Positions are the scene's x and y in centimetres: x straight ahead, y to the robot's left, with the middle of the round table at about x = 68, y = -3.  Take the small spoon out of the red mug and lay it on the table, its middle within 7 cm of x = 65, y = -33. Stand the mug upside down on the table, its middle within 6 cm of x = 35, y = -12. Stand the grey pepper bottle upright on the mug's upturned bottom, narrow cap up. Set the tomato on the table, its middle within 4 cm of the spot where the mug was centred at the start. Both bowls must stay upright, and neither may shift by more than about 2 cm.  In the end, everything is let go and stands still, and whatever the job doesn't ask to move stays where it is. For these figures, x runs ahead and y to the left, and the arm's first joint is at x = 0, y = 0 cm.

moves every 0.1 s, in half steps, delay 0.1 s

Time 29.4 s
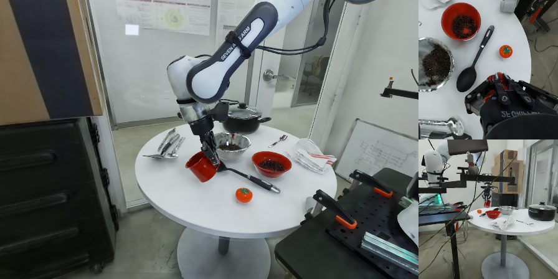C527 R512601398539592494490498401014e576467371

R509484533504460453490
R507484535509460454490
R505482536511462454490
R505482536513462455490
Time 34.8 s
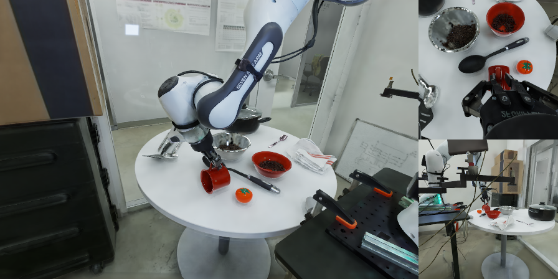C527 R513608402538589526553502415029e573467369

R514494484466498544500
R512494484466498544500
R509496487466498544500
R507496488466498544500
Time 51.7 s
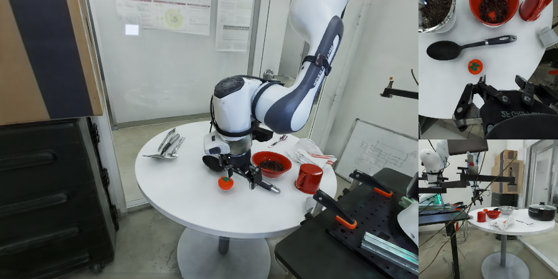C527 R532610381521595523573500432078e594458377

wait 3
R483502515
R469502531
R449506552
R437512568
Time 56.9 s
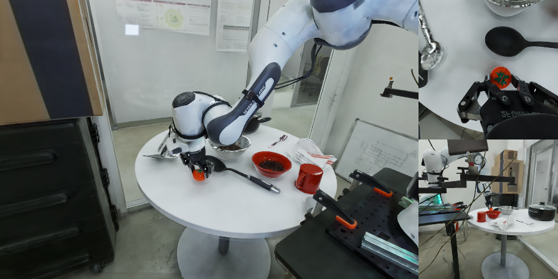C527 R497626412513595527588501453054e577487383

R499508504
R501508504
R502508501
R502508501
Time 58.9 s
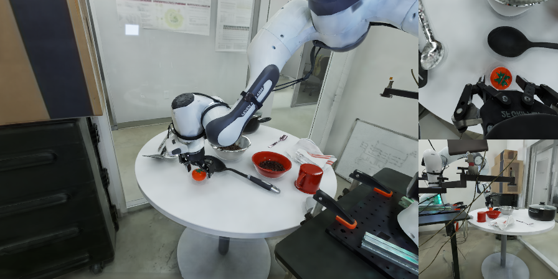C527 R497627413513595527589501454081e577489383

R503494497
R503494497
R501496498
R501470489
R500446484
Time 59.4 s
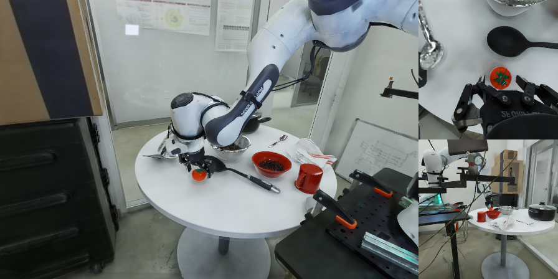C527 R497627412514595527588500453081e577488383

R520410466497498503500
R545386451493496504500
R579394447491494504500
R603414451489492505500
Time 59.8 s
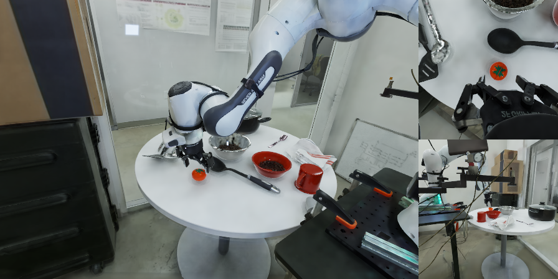C527 R496617408513596525589500454081e579481382

R614436454487492507500
R595460459487494507500
R595472459486494508500
R592476458486492510500
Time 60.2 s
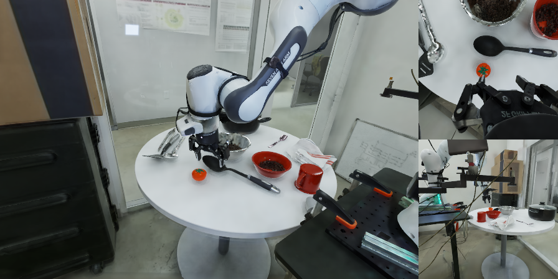C527 R509608404511597521590499456081e590467381

R598478456484492510500
R583478462486492510500
R586480463486494510495
R587482461487492512495
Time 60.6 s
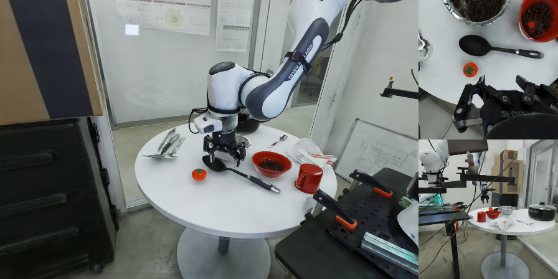C527 R521606400509599514591498459081e599461381

R592484458487492512500
R577484464488494509500
R581484463488494509500
R581484463487492512500
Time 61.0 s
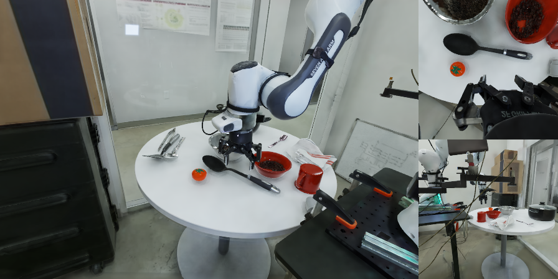C527 R533606396506599508593497462076e607457380

R588486459485492512500
R575486464488494511500
R577488462488494511500
R578488459488494511500
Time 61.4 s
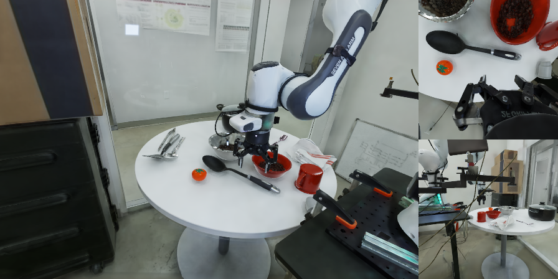C527 R545606392504600502594497465076e615453379

R586490457487492512500
R572490465488494511500
R576492466488494511500
R577492464487494512500
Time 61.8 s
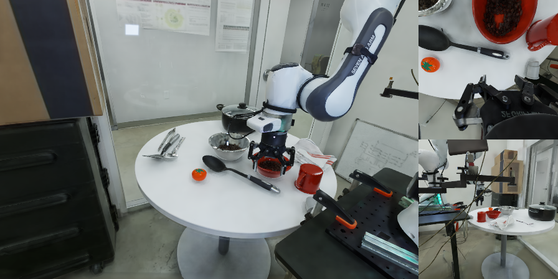C527 R557607388502600496595497469076e622451377

R585494460487494512500
R570492466488496511500
R572494465488496511495
R573494465488494511495
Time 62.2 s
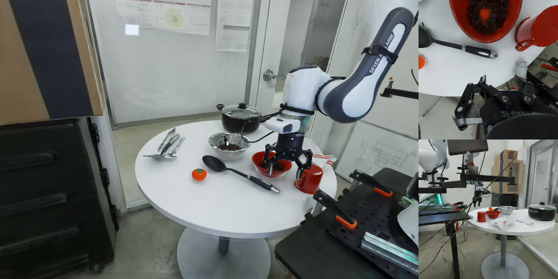C527 R569607384500599489596497472076e630450376

R577496462487494512500
R562494468490496511500
R554494470491496513500
R544494472493496512500
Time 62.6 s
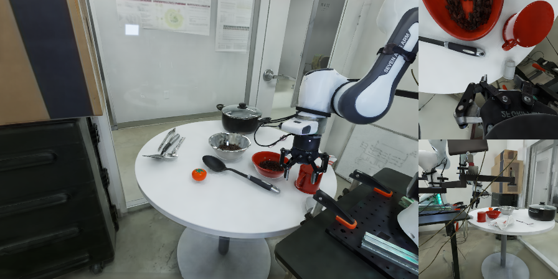C527 R580608381499598482597496475071e638449374

R539494475494498510500
R534494479496498509500
R526492481496498509500
R515492486498500509500
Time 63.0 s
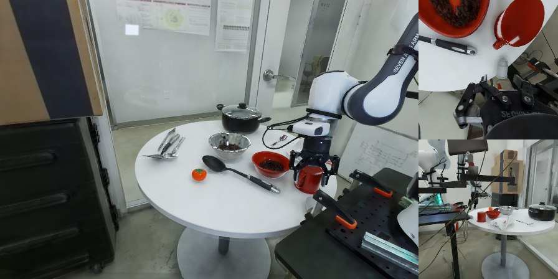C527 R587609378498598478597497477071e643449372

R513492486498500509500
R511492487500500508500
R513492486500500506500
R515492486500500506500
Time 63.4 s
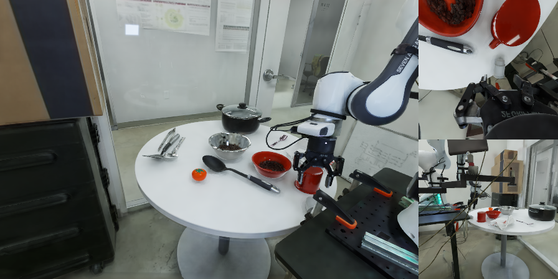C527 R590609377497597477597497477071e645449371

R517492485500500506500e528496482
R513492488500500506500e527498485
R508492490500500506500
R502492491
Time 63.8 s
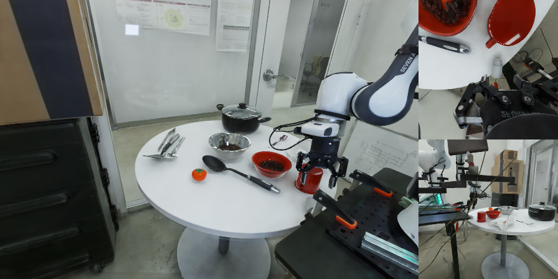C527 R592609376496597476597498477071e647449370

R496492491
R494494491
R494494491
R496494493
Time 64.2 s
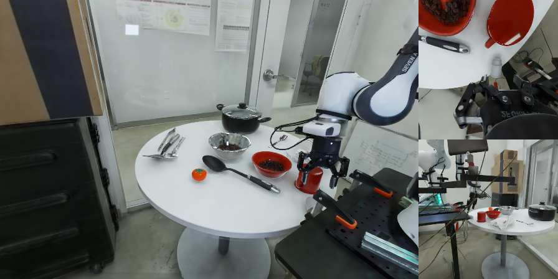C527 R592609376496597475597498477071e648449370

R499496496
hold
hold
hold
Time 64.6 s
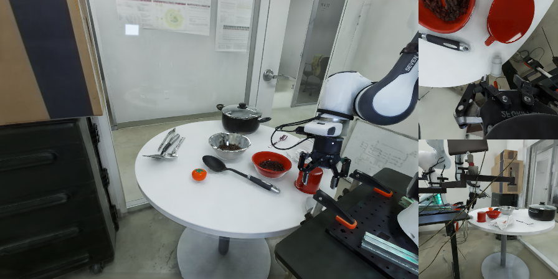C527 R593609375495597475597499477071e650449369

R496500501
R496500501
R496500501
hold
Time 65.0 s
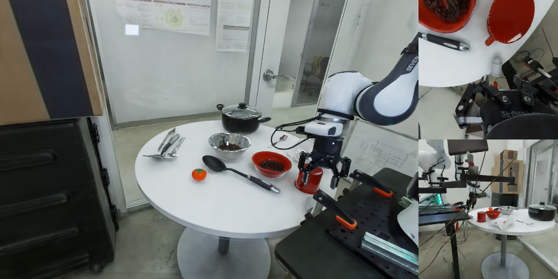C527 R592608375495597476598500478071e650449369

hold
hold
hold
R500526492500500500494
R498550486500500500494
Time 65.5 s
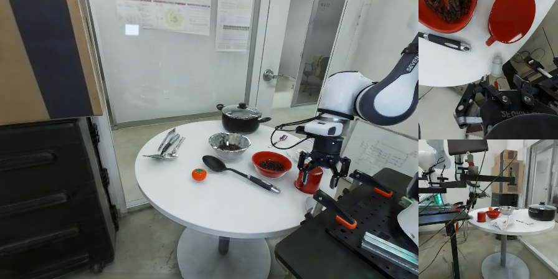C527 R592609375494597476598500478070e650450370

R494576479500502500492
R488596476
R484580486
R483578490
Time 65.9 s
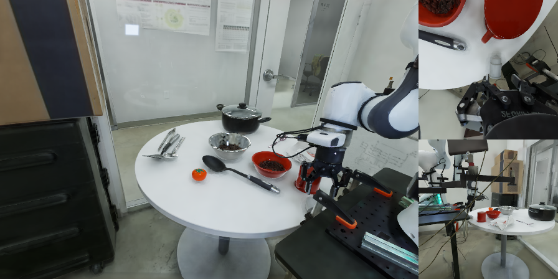C527 R593616372495597478598501478062e648455375

R484574494
R489566497
R489558497
R490544501
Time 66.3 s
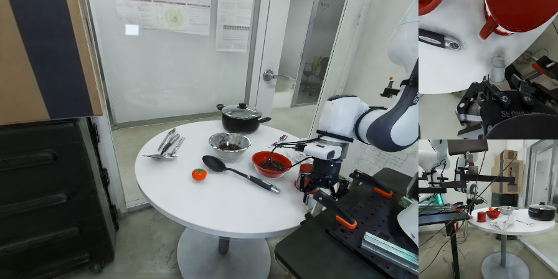C527 R592624369494597477598501478062e647463382

R493532504
R493522506
R495516505
R497514505499500498460
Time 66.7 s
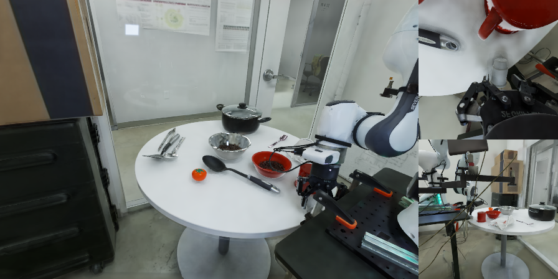C527 R592627369493597476597501478062e647467385

R497514505499500498460
R497512505499500498460
R497510503499500498460
R499508502499500498460
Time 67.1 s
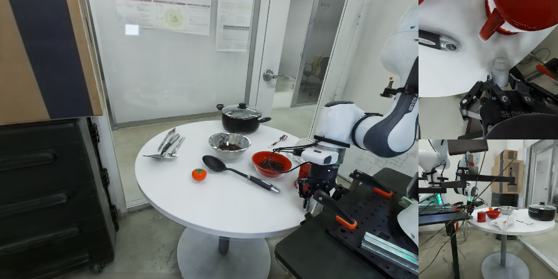C527 R591628369494597476597501478043e647468385

R501508502499500498460
R501508502499500498460
R501508502499500498460
R501508502
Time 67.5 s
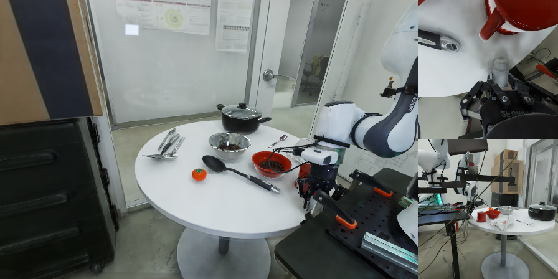C527 R591628369494597476597501478042e647468385

R501508502
R501508502
R501508502
R501482504503502497490
R501454504509504496490
R504416514523510492490
R509382520534514489490
R520370528543520483490
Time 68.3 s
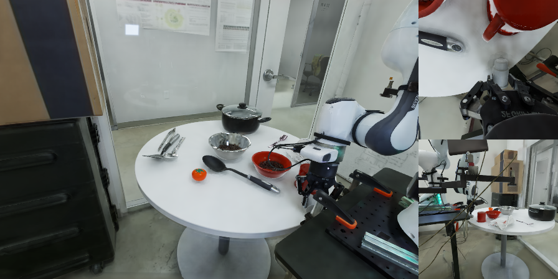C527 R589624371493598481597502474042e645464383

R533370533548522479490e422336367
R542388537551524474490e417354364
R549404537553526472490
R548422541554526470490
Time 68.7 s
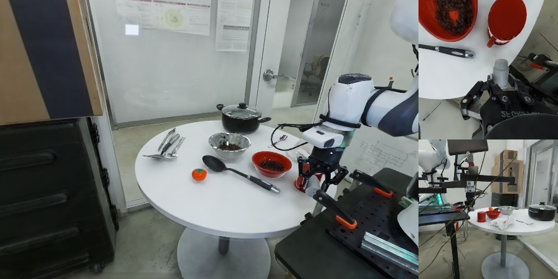C527 R589609375497600502593503464042e637447371

R546434544554526468490
R547444548553524466490
R544450551553524466490
R542454551553526464490
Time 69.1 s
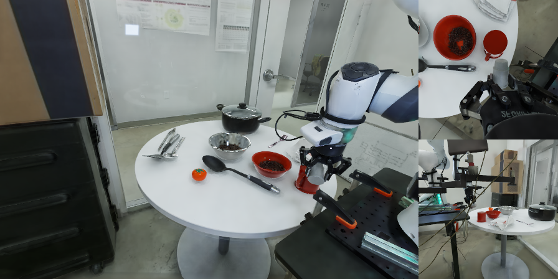C527 R592601381511596524588502453042e627437360

R542458549551526464490
R539464546550526462490
R538468544548528463490
R537474540544528462490
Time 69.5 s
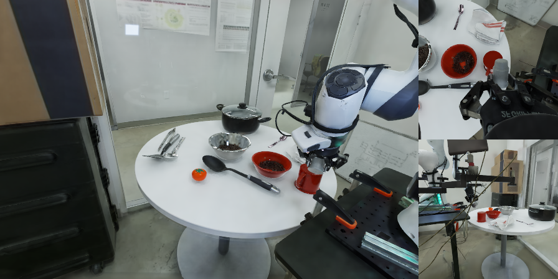C527 R595597389530584545582501443042e619435357

R531482540540528463490e455546565
R528490538538530461490e452566587
R528498536536530462490
R529508534533532459490
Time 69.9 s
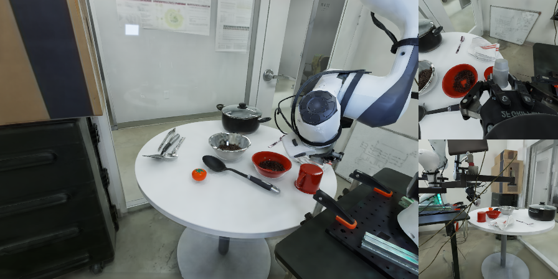C527 R598593397548566558575503434042e611440363

R531514531530532457490
R532522527528532456490
R531528525528532456490
R530534519524532459490
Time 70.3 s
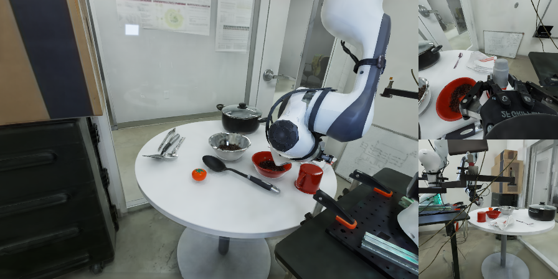C527 R600594403565546561567503426042e602453375

R526538514521530460490
R522528505513524470490
R520524499510520475490
R519516495507516480490
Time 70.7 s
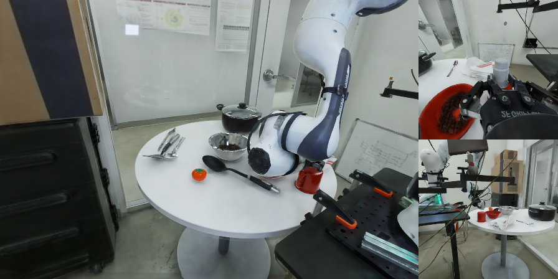C527 R602600407576530558560502420042e593469384

R519508493507514480490
R516504492506514482490
R516498490506512482490
R514498490504512484490
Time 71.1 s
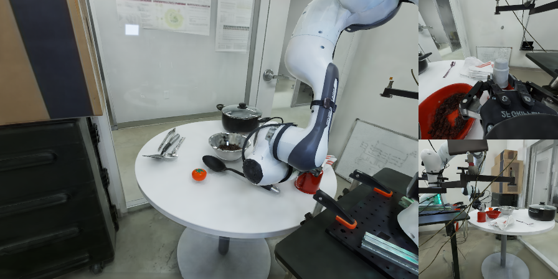C527 R602604408579524556557502418042e590477386

R513498488504510484490
R515500488503510487490
R515496486501510487490
R515496486499510490490
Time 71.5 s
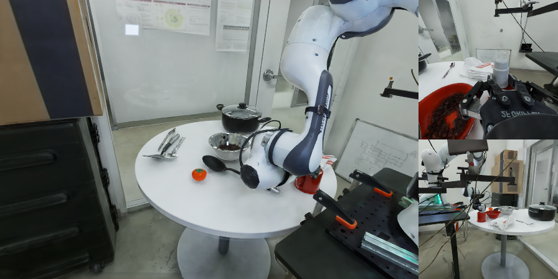C527 R602605408580520556557502418042e588480387

R515496486500510492490
R515496486498510492490
R515496486498510494490
R513496486498508494490
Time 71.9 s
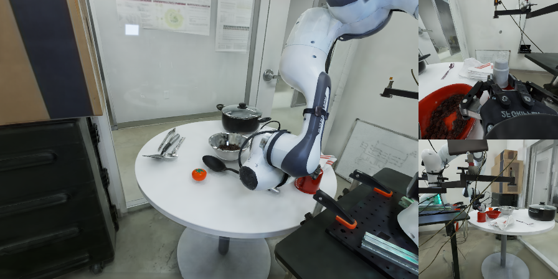C527 R603606408582519555555502417042e587482387

R510496489498504494490e493502498
R507496494
R501496498
hold
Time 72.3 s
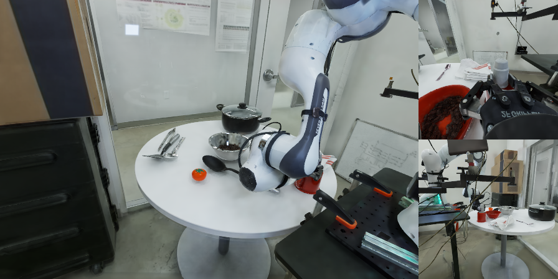C527 R604605406583517552553500415042e587483387

R499496502
R499496502
R499496502
R499496502
R499496502
R499496502
R499496502
R499496502
R499496502
R499496502
R499496502
R501496502
R501496502
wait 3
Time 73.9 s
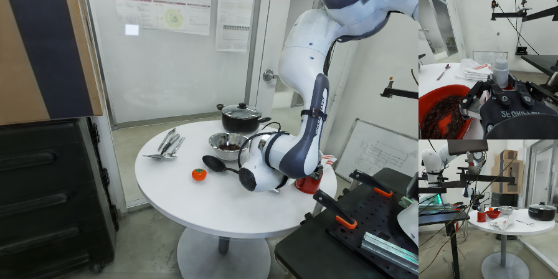C527 R604605406583517553553500415042e586482387

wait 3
R501502498
R501506498
R502506499
R500506500
R499506498501500502528
R499506498501500502528
R499506498501500502528
R499506498501500502521
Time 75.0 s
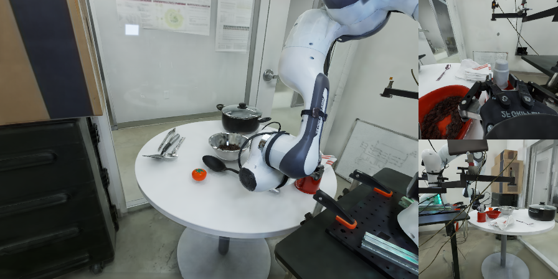C527 R604605406583517553553500415053e586482387

R499506498501500502512
R499506498
R499506498
R499506498
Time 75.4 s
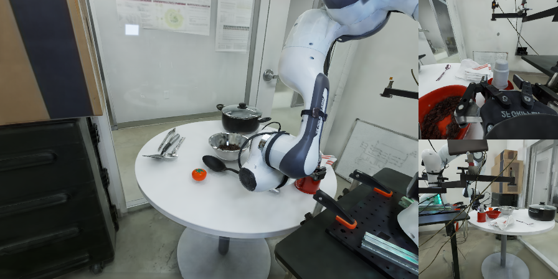C527 R604605406583517553553500415069e586482387

R499506498
R500504500
hold
hold
hold
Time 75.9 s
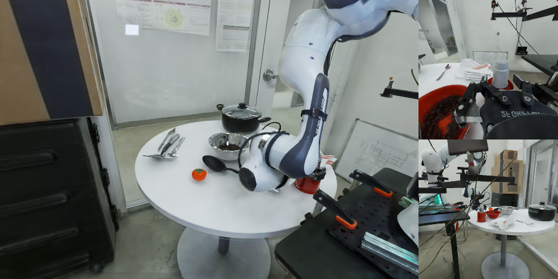C527 R604605406583517553553500415069e586482386

R483498490
R465492478
R443478465
R433464455
R436456461
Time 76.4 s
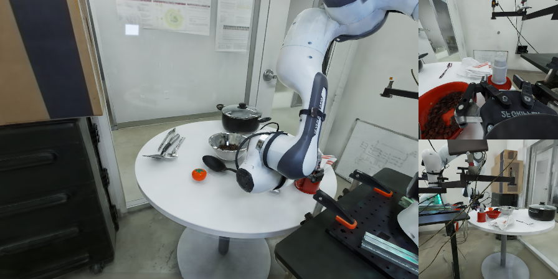C527 R600605403583519553554500416069e585482385

R440438466
R445424471
R455420479501504496500
R465422486
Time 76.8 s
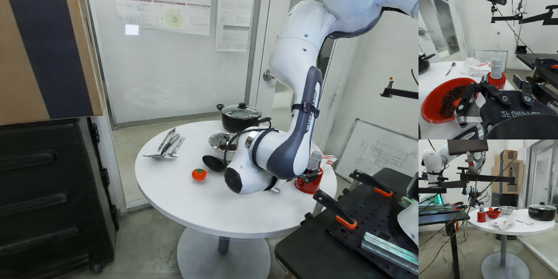C527 R591600397582519553554501416069e581480382

R480438495e496456476
R494454500498502494500e497466482
R501466502498500494500
R502474501498500494500
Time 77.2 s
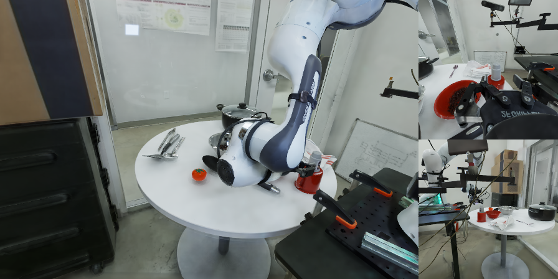C527 R587594396583519552553502415069e580476380

R502478501498500494500
R502480501498500494500
R501480504
R499484504
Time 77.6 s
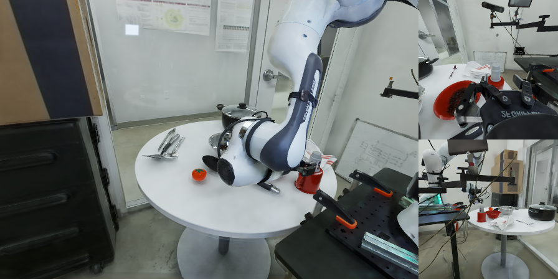C527 R587593395583519552553501415069e580475380

R499488502
R501494502
hold
hold
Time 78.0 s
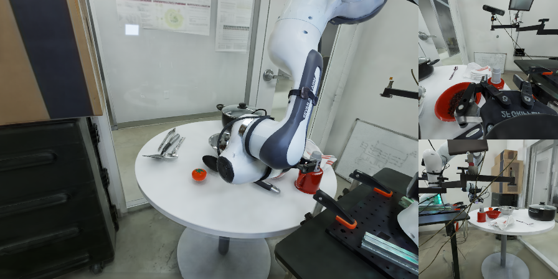C527 R587591396583517553553500415069e580473379

hold
hold
hold
hold
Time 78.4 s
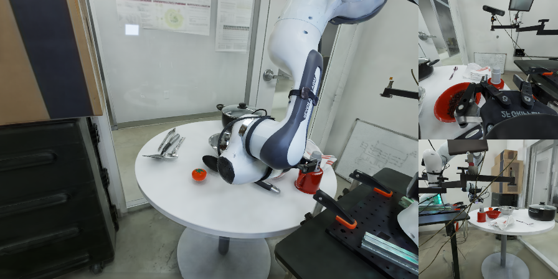C527 R588591396583517553553500415069e580473379

hold
hold
hold
hold
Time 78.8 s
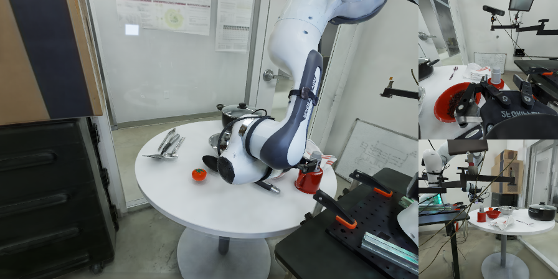C527 R588591396583517553553500415069e580473379

hold
hold
hold
hold
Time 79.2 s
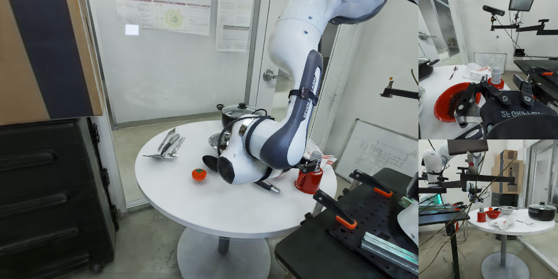C527 R588591396583517553553500415069e580473379

hold
hold
hold
hold
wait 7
done
